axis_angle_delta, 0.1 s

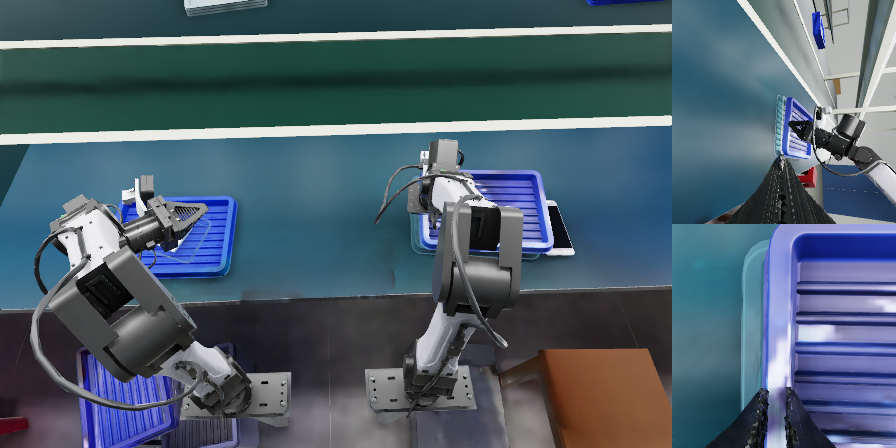R 408 -245 56, 44 -8 -90, -11 -99 3, 13. L 314 236 208, 61 -74 -29, -1 -37 93, 0. Camera -100 -16 846, 50 -1 -86, -3 -100 -1

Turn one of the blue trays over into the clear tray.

right position: 0.7 0.5 0.3; rotation: 0.14 -0.99 -0.01 1.8; gripper: 0.0
